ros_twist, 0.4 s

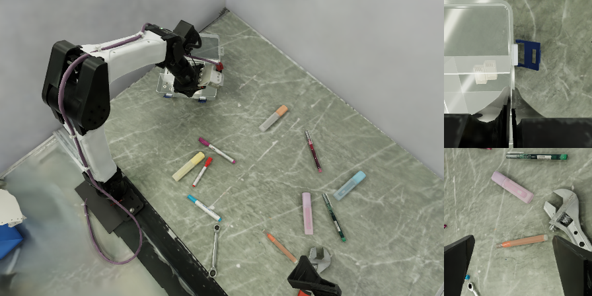R 239 -220 142, 86 17 -48, -12 -86 -50, 89. L 380 380 36, 23 -28 -93, -77 -64 1, 3. Camera 162 4 748, 21 22 -95, 72 -69 0

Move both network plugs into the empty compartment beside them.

right_twist: {linear: {x: 0.000, y: 0.000, z: 0.000}, angular: {x: 0.00, y: 0.00, z: 0.00}}
right_gripper: {position: 0.089}
left_twist: {linear: {x: -0.026, y: -0.024, z: 0.000}, angular: {x: 0.00, y: 0.01, z: 0.06}}
left_gripper: {position: 0.000}
